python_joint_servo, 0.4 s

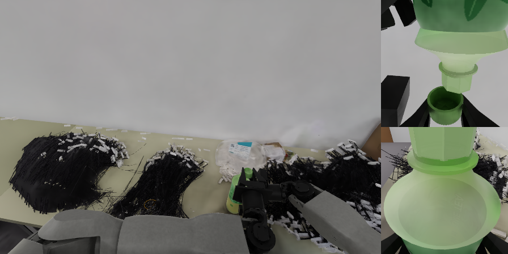R joints -18 -44 36 90 -34 0 52, 563 -115 114, 21 95 -25, 98 -21 1, 62. L joints 53 21 -93 -105 -128 5 80, 555 -128 237, 99 -12 0, 12 99 1, 31. Torso joints -310. Base. Camera 153 59 729, 79 0 -61, 1 -100 0
right.servo_j([-0.307, -0.770, 0.623, 1.566, -0.591, -0.001, 0.907])
right.gripper.move(0.062)
left.servo_j([0.926, 0.371, -1.618, -1.836, -2.242, 0.094, 1.395])
left.gripper.move(0.031)
torso.move(-0.310)
base.move(0.000, 0.000, 0.000)

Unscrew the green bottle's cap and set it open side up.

right.servo_j([-0.308, -0.772, 0.624, 1.570, -0.590, -0.002, 0.912])
right.gripper.move(0.021)
left.servo_j([0.937, 0.371, -1.614, -1.844, -2.240, 0.094, 1.399])
left.gripper.move(0.000)
